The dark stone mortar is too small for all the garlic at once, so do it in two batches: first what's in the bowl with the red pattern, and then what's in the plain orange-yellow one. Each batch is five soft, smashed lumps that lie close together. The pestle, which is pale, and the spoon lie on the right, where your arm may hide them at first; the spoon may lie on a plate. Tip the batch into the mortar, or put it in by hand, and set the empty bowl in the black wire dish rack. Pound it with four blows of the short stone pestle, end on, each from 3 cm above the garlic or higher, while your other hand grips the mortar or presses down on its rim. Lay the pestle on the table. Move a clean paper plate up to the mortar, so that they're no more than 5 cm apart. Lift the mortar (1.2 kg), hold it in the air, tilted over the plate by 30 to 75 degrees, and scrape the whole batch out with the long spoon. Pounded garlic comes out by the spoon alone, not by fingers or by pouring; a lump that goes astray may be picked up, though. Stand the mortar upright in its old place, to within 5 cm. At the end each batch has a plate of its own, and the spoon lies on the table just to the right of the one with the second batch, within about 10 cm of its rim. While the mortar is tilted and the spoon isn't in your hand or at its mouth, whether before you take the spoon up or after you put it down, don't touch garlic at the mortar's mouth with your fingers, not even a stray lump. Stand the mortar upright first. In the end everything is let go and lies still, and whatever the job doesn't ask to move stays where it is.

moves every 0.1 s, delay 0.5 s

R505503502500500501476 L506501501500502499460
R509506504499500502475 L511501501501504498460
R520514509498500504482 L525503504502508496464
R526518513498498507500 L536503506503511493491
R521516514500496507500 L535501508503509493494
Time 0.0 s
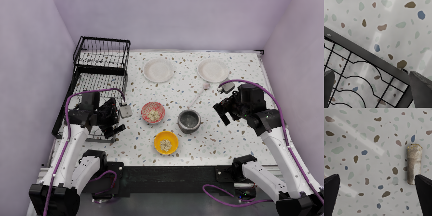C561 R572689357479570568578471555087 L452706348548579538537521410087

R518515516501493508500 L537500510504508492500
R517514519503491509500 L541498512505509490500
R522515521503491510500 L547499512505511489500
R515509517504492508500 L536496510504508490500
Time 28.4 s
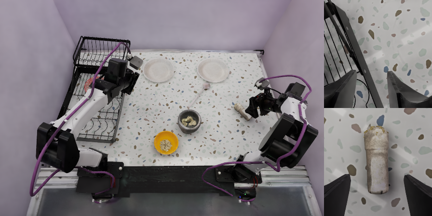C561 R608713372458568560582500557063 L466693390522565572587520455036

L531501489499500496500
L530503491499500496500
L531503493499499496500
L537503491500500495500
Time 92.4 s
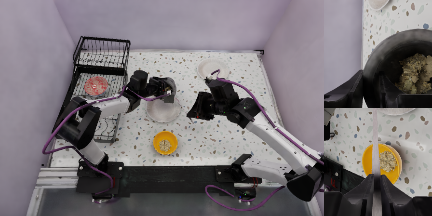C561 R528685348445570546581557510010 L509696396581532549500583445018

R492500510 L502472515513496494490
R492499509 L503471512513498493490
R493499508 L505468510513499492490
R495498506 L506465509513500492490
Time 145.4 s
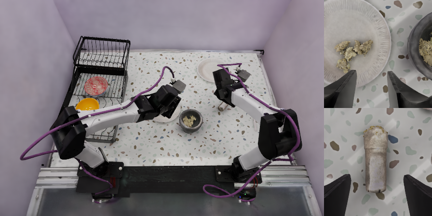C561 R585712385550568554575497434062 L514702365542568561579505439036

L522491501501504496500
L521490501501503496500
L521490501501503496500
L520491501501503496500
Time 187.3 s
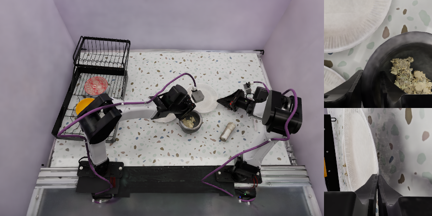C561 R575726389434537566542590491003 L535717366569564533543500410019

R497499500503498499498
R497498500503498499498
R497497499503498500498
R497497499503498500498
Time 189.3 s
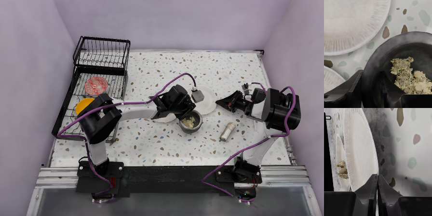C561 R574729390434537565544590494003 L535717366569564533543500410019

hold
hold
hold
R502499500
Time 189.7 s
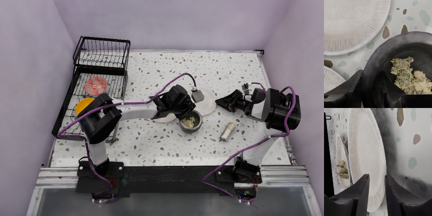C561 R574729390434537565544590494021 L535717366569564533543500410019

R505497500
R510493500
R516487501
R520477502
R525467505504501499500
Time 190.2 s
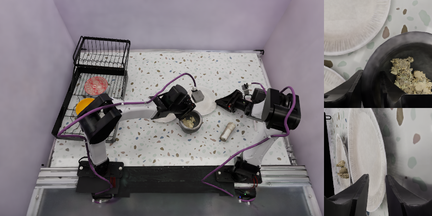C561 R574730390434537565543590493022 L535717366569564533543500410019

R524459504505500498500
R521457501505499497500
R519461496504500495500
R519465493504500492500
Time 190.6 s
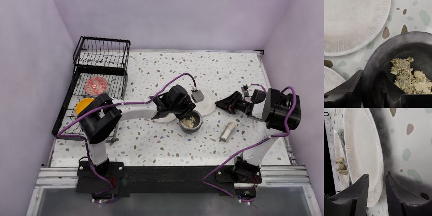C561 R575731388433539563543590490022 L535717366569564533543500410019

R521473488504501488500
R525480487505502483500
R530489485506503478500
R533496484507504474500
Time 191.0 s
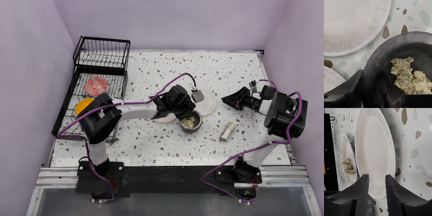C561 R582721389435539565545589493022 L535717366569564533543500410019

R534500483507505472500
R534504481506505471500
R533508478505505471500
R534510477505506471500
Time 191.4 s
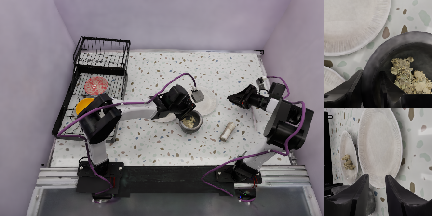C561 R587713384440543568556583497022 L535717366569564533543500410019

R535510477505506471500
R536508478506506471500
R536506480506506471500
R537506480506506470500
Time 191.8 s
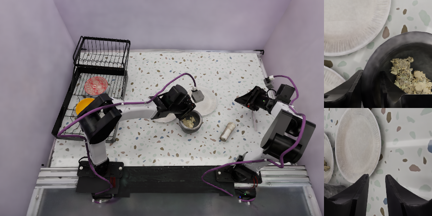C561 R596712380454550574575566502022 L535717366569564533543500410019

R529504487505504477500
R529502490505504478500
R528500492506504479500
R528501491506505480500
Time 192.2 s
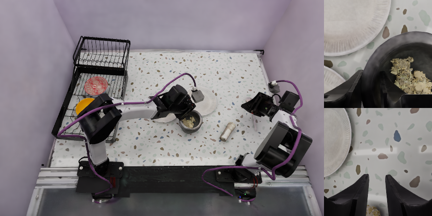C561 R604714373471555579589545502022 L535717366569564533543500410019

R523499494505504484500
R522497497505504485500
R521497497504503487500
R520498495504504487500
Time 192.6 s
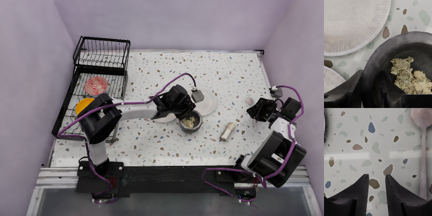C561 R609715369483556581596527501022 L535717366569564533543500410019

R520497495504504487500
R519498495504504487500
R519498495504504488500
R518498496504504489500
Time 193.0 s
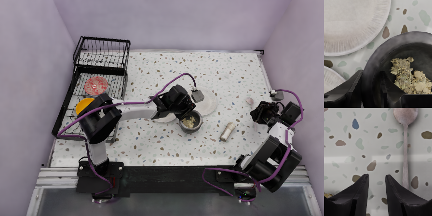C561 R613716367490555583599517501022 L535717366569564533543500410019

R515497498503504492500
R513496500502503493500
R512496501502503495500
R511496501502503495500
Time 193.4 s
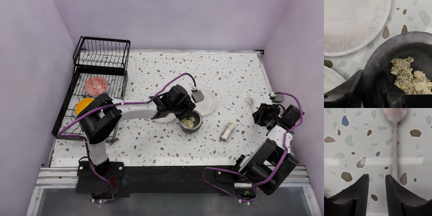C561 R615716365495554584600509500022 L535717366569564533543500410019

R511496501502504496500
R509497500502503497500
R506498500501502498500
R503499499
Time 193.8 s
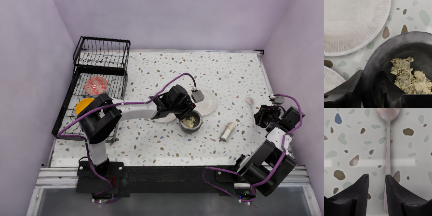C561 R617716364498553585600504500022 L535717366569564533543500410019

hold
hold
hold
hold
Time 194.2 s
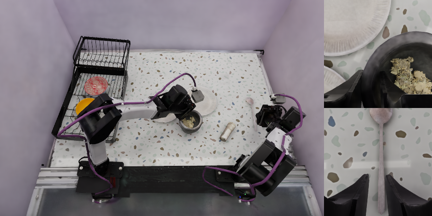C561 R620715364502551586600501498022 L535717366569564533543500410019

hold
R499505501500500500513
R500509502500500500513
R501518503500499501510
R501526505
R501529506500498501500
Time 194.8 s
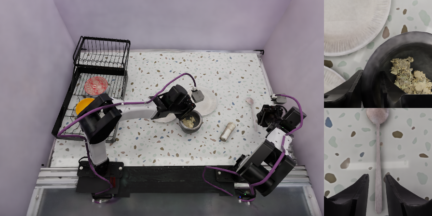C561 R620715364502551586600500497022 L535717366569564533543500410019

R501525506
R503516508503498497500
R503507508504498497500
R502505507503498497500
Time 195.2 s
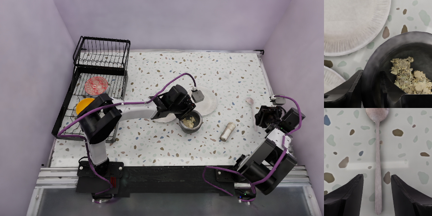C561 R620718364502552586600501497034 L535717366569564533543500410019

R501505506503498498500
R499508504
R498510503
R498509503
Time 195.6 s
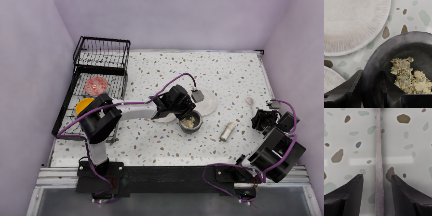C561 R620728364501553585600502497035 L535717366569564533543500410019

R499508504
R498507504
R498504503
R497501503
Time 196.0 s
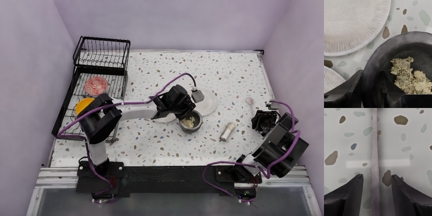C561 R621730365502552585600501498035 L535717366569564533543500410019

R496501502
R496502501
R496502501
R496502501
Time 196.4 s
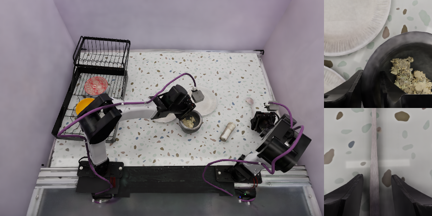C561 R621732365502552586600500498035 L535717366569564533543500410019

R496501501
R497501500
R498502499
R498502499
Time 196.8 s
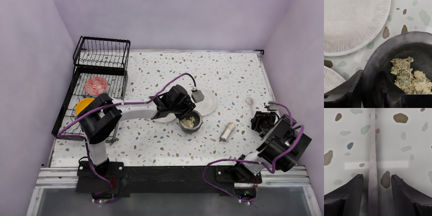C561 R621732365502551586600500498035 L535717366569564533543500410019

R498501499
R499501499
R499501499
R499502499
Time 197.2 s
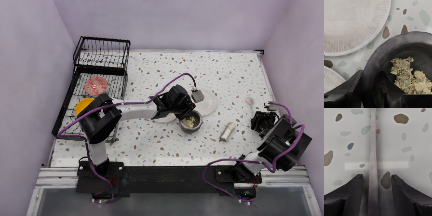C561 R621732365502551586600500498035 L535717366569564533543500410019

R499501499
hold
hold
hold
R499502499
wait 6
R499501499499500500466
R499501499499500500466
R499501499499501501478
R500501499499501501492
R500501499499501501492
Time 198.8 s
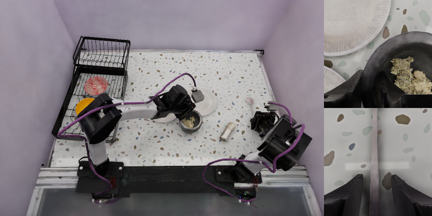C561 R621732366501550586600500499035 L535717366569564533543500410019

R500501499499501500492
R500498499
R500495499
R500484499 L501499498501499501490
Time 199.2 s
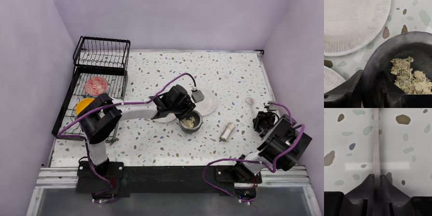C561 R621732366501550586600500499009 L535717366569564533543500410019

R502474501 L501498497503499501490
R504461503 L501495494509499503490
R507450508502500498492 L502493490515499505490
R504444509502499499492 L502490486520499506490
R499445507500498501492 L503490483523499507490
R489450502496496505492 L503491482525499508490
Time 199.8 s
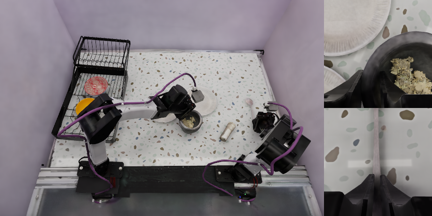C561 R619732364500553585600502499009 L535717366569564533543500410019

R481454499494495509492 L503492481525499508490
R474456497491493513492 L503494481525499508490
R468458495490492515492 L503495482524499507490
R474468498493494512492 L500499489516498505490
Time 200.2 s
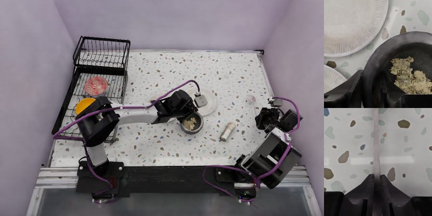C561 R619719364499555584600504499009 L536713362567561543541518411019

R472469497493493513492 L500498489515499504490
R470470496491494516492 L501496488516500503490
R477471500495495512492 L501496491512499502490
R474465501496494513492 L501488493513499501490
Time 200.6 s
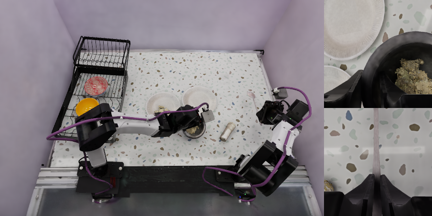C561 R614709363491562578599513502009 L539710356564553555535543417019

R470464499494494515492 L503480493512500500490
R465458499492492518492 L503467493512501498490
R463454499491492519492 L504454495511501496490
R461456496490492520492 L504437498509501492490
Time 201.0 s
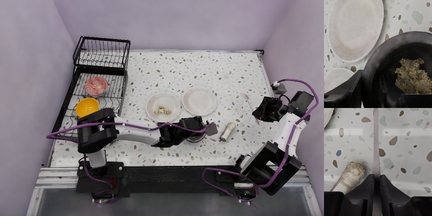C561 R605701360476570568596528505009 L540708350564545562527563427019

R459457494489493521492 L505420500506501488490
R469467496493495516492 L508420503504498484490
R480477499497498511492 L515421505503497478490
R490485502501500507492 L523420506502495472490
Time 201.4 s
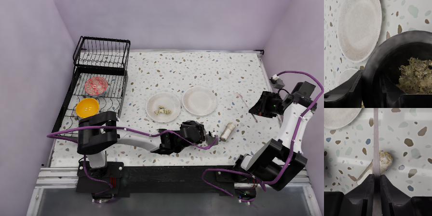C561 R598694358464572559591540507009 L540708346564545563515572432019

R496488506504500504492 L527419507502495468490
R498488510506500502492 L527419507502495467490
R500488512507500501492 L528419507502495466490
R500489511507500501492 L528419507502495466490
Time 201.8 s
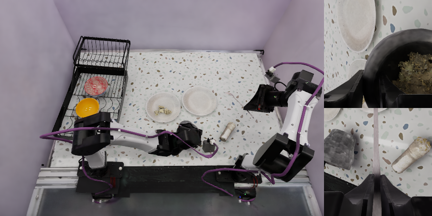C561 R587685355448572545583556505009 L534709344558554561496576436018

R500492509506499501492 L529420507502495466490
R501497507504499500492 L530422507503496467490
R502499505 L529429507504496469490
R503500504 L525443507504497474490
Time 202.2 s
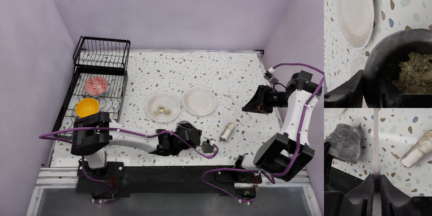C561 R586684354446571544581559504009 L534709343557555560495576435018

R502500502 L520461507504497480490
L516477505503498485490
L513486503502499488490
L513488502501500489490
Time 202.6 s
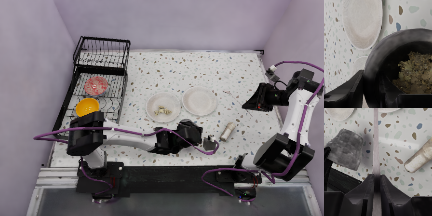C561 R586682356444569547580560506009 L536699344562550561505575434017

L513489501501501490490
L513490501501501491490
L511493501501501492490
L509495500500501494490
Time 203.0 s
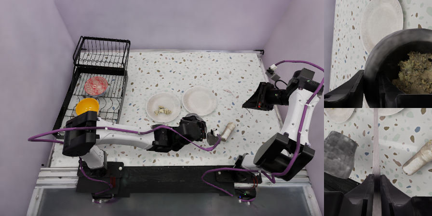C561 R586682357445569548580559507009 L538692345564543564513576436017

L507497500500501495490
L506499500500501497490
L506499500500501497490
L506499500500501497490
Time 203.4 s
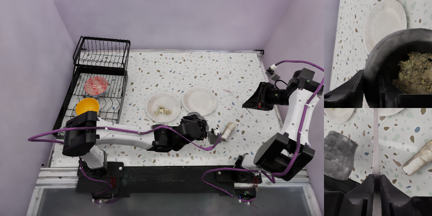C561 R586682357445569548580559507009 L539690345566539564516576437017

L505497500500501496490
L505495500500501495490
L505493500500501495490
L505493500500501495490
